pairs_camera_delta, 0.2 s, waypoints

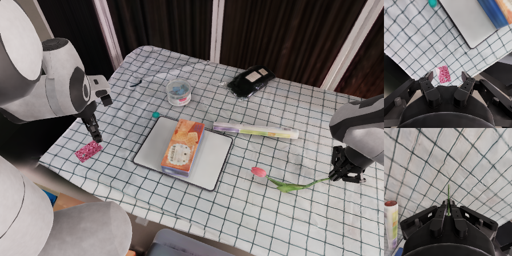R 447 148 824, -16 63 76, 25 77 -59, 5. L -313 9 855, 0 61 80, 48 70 -53, 76. Camera 795, -1 -60 -80

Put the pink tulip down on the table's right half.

R: grip=-5 | L: position x=-30 y=+13 z=+14 rotation rx=-0.3 ry=-4.4 rz=-6.4 grip=+1
